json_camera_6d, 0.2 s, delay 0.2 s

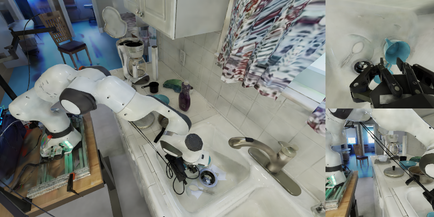R 132 314 871, 4 55 84, -50 -71 49, 38. Camera 739, 0 -73 -68
{"arm": {"position": [0.132, 0.314, 0.871], "rotation": [-0.865, 0.439, -0.244, -0.500, -0.712, 0.492], "gripper": 0.038}}

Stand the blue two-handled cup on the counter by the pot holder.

{"arm": {"position": [0.135, 0.319, 0.869], "rotation": [-0.858, 0.449, -0.248, -0.512, -0.712, 0.481], "gripper": 0.038}}
